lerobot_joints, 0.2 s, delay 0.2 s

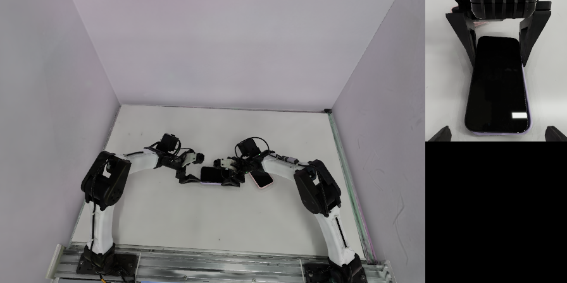R joints 36 135 94 -20 -36 -46, 370 -6 16, -4 70 -71, -100 -3 2, 75. L joints -23 122 74 -12 48 51, 372 104 51, 0 -81 -59, -100 -1 2, 89. Camera -117 17 992, 56 3 -83, 5 -100 0
{"right_j1.pos": 36.3, "right_j2.pos": 135.3, "right_j3.pos": 93.7, "right_j4.pos": -20.1, "right_j5.pos": -35.7, "right_j6.pos": -45.8, "right_grip.pos": 79, "left_j1.pos": -23.2, "left_j2.pos": 122.3, "left_j3.pos": 73.7, "left_j4.pos": -12.2, "left_j5.pos": 48.5, "left_j6.pos": 51.4, "left_grip.pos": 94}

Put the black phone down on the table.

{"right_j1.pos": 36.3, "right_j2.pos": 135.3, "right_j3.pos": 93.8, "right_j4.pos": -20.1, "right_j5.pos": -35.8, "right_j6.pos": -45.8, "right_grip.pos": 36, "left_j1.pos": -24.8, "left_j2.pos": 123.3, "left_j3.pos": 73.7, "left_j4.pos": -9.5, "left_j5.pos": 47.6, "left_j6.pos": 49.5, "left_grip.pos": 95}
